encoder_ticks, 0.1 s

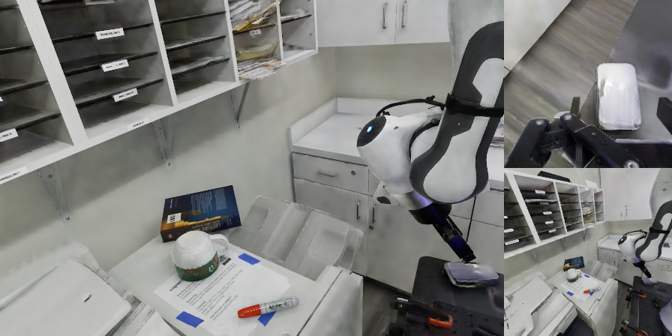R joints -40 1 -9 -164 -58 139 -21, 113 -266 99, -51 -26 -82, -43 90 -2, 79. Camera 174 400 622, 49 -75 -46, -87 -48 -13
1597,2056,1947,178,1387,3633,1804,79

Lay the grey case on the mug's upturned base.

1573,2175,1915,195,1239,3712,1909,79
